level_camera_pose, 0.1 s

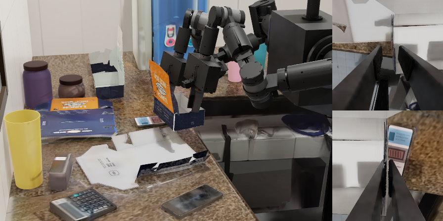R 4 704 1817, -24 96 -11, -41 0 91, 2. L 89 661 1649, -20 98 -7, -36 -1 93, 26. Camera 796, 0 38 93, 100 0 0
R501676704476596489459500591002 L522665662480598493464499593026

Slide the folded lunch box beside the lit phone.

R499676713476596488457500590000 L525662658480598494470499595068
